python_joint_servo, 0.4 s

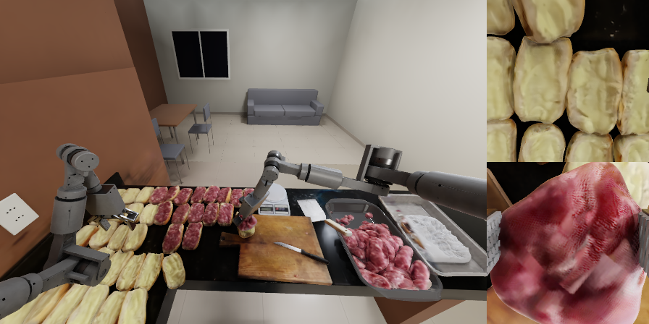R joints -25 84 35 -80 52 78 30, 515 -7 98, 25 23 -94, 71 -71 1, 67. L joints 43 91 -98 -109 -22 149 -29, 428 442 159, 3 2 -100, 1 -100 -2, 81. Torso joints 309. Base. Camera 54 1 695, 83 -1 -55, -1 -100 0
right.servo_j([-0.442, 1.466, 0.608, -1.404, 0.912, 1.369, 0.520])
right.gripper.move(0.067)
left.servo_j([0.754, 1.587, -1.703, -1.894, -0.376, 2.595, -0.507])
left.gripper.move(0.081)
torso.move(0.309)
base.move(0.000, 0.000, 0.000)

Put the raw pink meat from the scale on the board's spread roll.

right.servo_j([-0.463, 1.483, 0.596, -1.377, 0.892, 1.339, 0.509])
right.gripper.move(0.066)
